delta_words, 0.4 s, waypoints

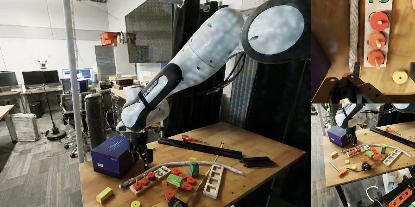R -79 437 606, 0 100 0, 67 0 -74, 68. Camera 551, -1 26 97, 100 3 0

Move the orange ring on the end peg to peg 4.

R left 14 down 52 near 18 cw 1 close 1
